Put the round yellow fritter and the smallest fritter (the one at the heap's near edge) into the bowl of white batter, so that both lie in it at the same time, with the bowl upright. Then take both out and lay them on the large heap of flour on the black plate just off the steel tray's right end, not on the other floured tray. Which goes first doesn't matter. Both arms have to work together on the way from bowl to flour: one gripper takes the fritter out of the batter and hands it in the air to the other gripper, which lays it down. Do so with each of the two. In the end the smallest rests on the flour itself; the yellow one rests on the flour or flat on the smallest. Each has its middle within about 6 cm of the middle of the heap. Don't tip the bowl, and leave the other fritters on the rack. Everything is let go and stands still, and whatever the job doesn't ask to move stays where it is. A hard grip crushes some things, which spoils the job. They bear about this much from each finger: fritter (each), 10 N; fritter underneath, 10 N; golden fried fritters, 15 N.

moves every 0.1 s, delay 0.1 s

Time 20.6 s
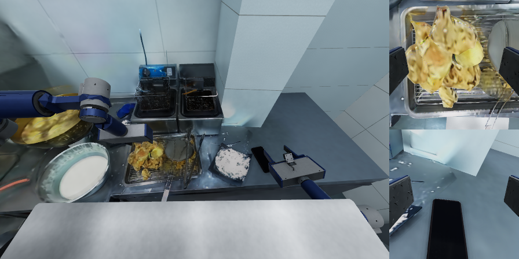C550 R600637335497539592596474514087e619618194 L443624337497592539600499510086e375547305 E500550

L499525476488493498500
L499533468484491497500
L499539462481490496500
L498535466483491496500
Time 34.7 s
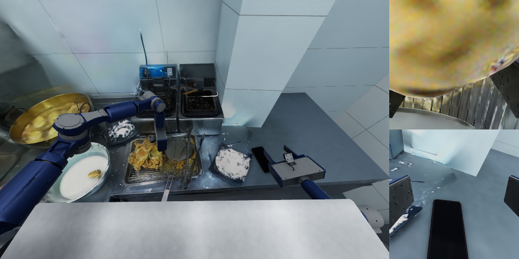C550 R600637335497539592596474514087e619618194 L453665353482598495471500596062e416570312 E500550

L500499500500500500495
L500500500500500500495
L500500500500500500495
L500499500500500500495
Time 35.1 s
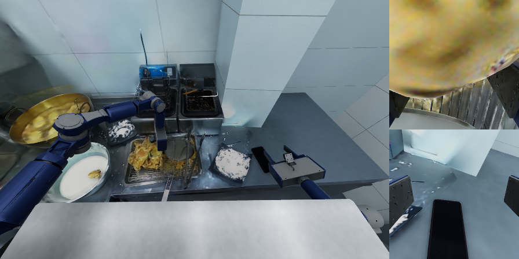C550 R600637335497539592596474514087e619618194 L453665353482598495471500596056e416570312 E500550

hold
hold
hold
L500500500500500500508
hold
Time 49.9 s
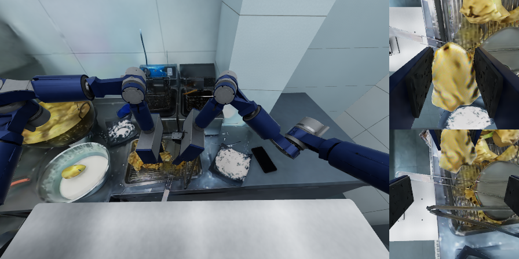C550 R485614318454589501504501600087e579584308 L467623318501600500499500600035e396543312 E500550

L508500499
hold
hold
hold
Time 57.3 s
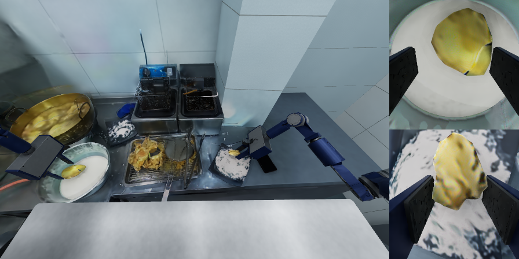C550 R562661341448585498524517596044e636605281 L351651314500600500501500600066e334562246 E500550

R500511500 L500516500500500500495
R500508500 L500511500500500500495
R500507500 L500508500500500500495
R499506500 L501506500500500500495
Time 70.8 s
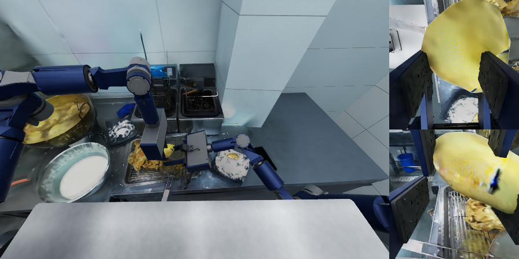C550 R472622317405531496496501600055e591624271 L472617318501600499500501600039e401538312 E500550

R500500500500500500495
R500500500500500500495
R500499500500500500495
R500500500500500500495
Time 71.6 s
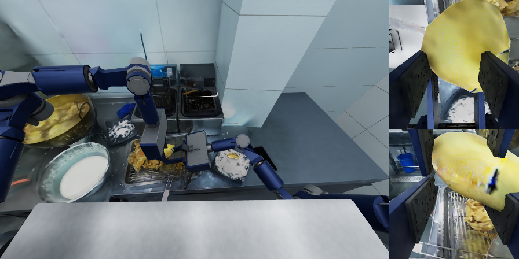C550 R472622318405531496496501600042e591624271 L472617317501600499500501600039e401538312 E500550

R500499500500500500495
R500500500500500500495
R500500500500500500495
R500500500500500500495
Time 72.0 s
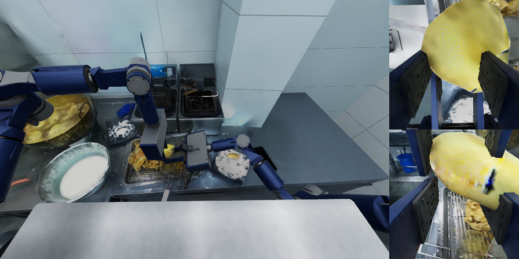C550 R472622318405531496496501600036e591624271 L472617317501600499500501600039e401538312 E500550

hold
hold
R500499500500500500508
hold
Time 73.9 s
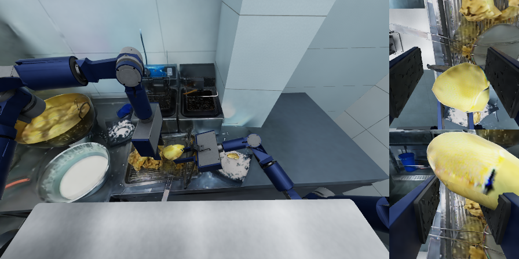C550 R483622317405531495495501600036e598625270 L469612317500600500500500600057e398536311 E500550

R560506504 L481489501
R560508504 L489494501
R559512505501501499500 L495497500
R558514506501503498500
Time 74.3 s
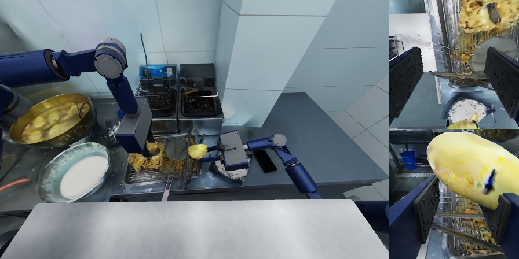C550 R511625320405531496496500600036e617624264 L460607318500600500500500600057e391534309 E500550

R556522508502506497500e528498474
R553528509504508496500e522500469
R547535511505511495500
R541540512506513495500
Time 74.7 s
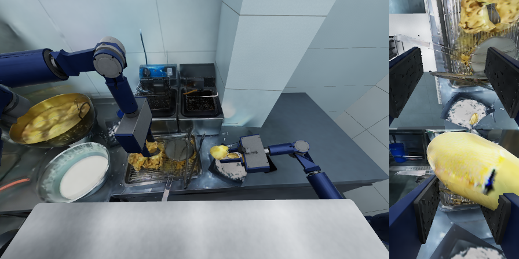C550 R534635324406535507506495600036e629623253 L460606318500600500500500600057e390534309 E500550

R531537509505512495500
R522532507504510495500
R514521505503507497500
R509512504502505499500
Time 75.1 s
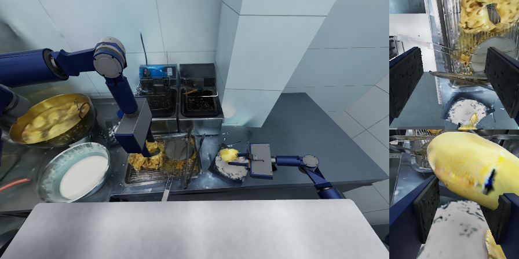C550 R546649328412540525521486597036e632624241 L460606318500600500500500600057e390534309 E500550

R504506501
hold
hold
hold
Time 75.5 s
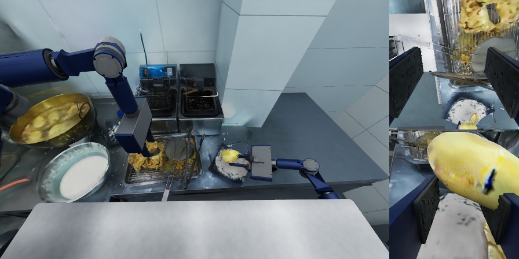C550 R548652329413540528524485596036e631625238 L460606318500600500500500600057e390534309 E500550

R499504500
R500509501
R500518500
R499525500
R499520500499500500500
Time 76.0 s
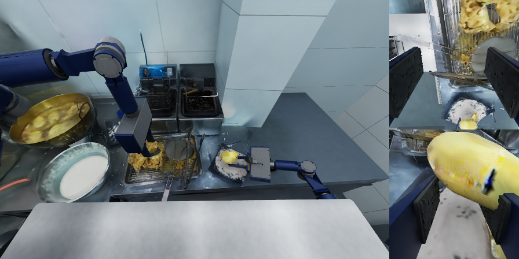C550 R548657329413540529524484596036e629626237 L460606318500600500500500600057e390534309 E500550

R500513500
R500509500
R500508500
R500507500
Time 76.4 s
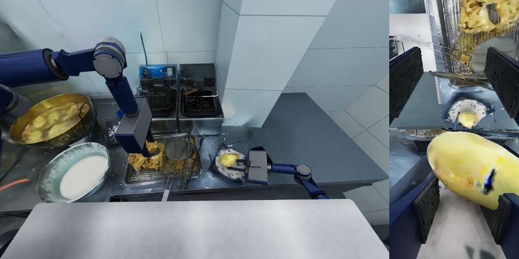C550 R548663329413540528524485596036e627626237 L460606318500600500500500600057e390534309 E500550

R499505500
R500503500
hold
hold
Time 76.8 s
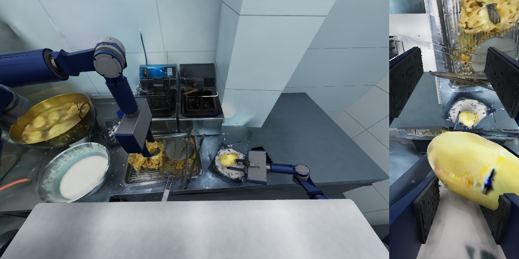C550 R548664329412539528524485596036e626627238 L460606318500600500500500600057e390534309 E500550

hold
R500501500500500500516
R500501500500500500516
R500500500500500499505
hold
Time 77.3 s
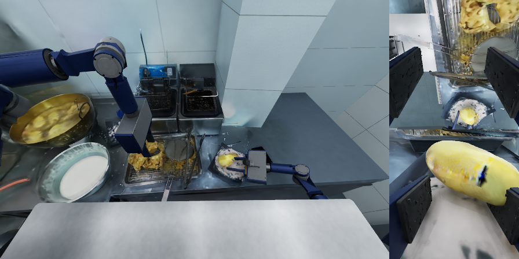C550 R548664330413539529525485596050e626627238 L460606318500600500500500600057e390534309 E500550

hold
hold
R505497498
R511494496
R518489494
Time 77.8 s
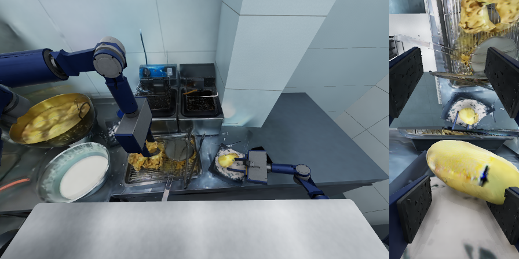C550 R549664329413540528524485596050e628626237 L460606318500600500500500600057e390534309 E500550

R522483493
R522475493
R522469493
R521464493
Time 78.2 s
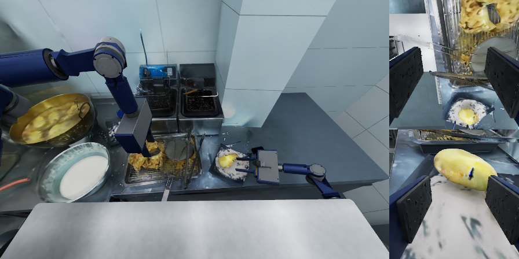C550 R558656326413540528524485596050e635623234 L460606318500600500500500600057e390534309 E500550

R520461493
R514472495
R508483497
R503491499
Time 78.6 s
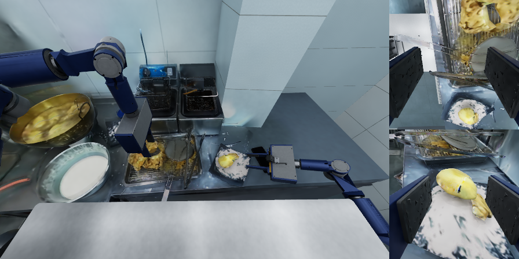C550 R566643324413540528524484596050e642618232 L460606318500600500500500600057e390534309 E500550

R500497500
hold
hold
hold
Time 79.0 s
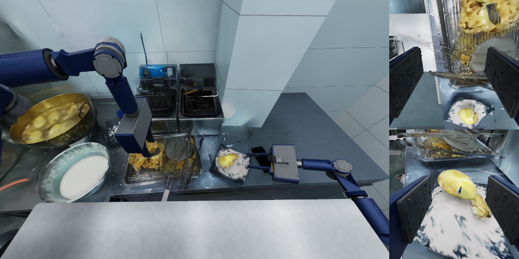C550 R567642323413541528524485596050e643618231 L460606318500600500500500600057e390534309 E500550

hold
hold
hold
hold
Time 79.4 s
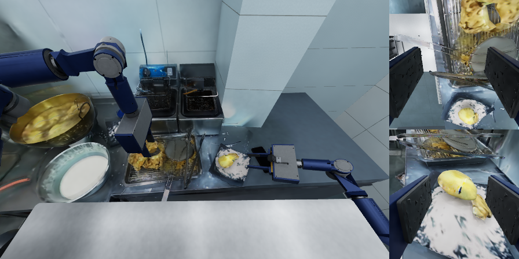C550 R567642323413540528524485596050e643618231 L460606318500600500500500600057e390534309 E500550

hold
hold
hold
hold
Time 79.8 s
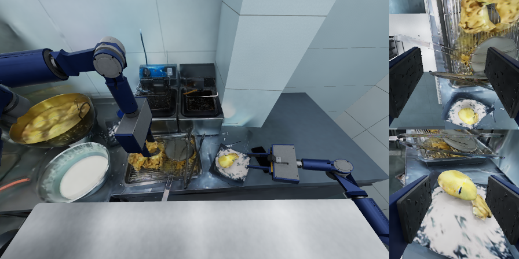C550 R567642323413540528524485596050e643618231 L460606318500600500500500600057e390534309 E500550

hold
hold
hold
hold
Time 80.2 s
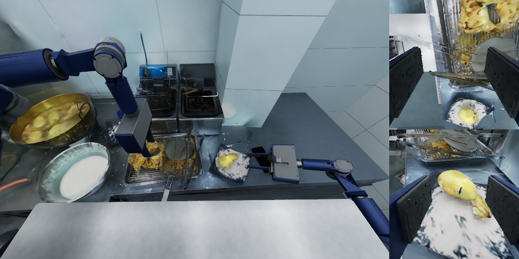C550 R567642323413540528524485596050e643618231 L460606318500600500500500600057e390534309 E500550

done
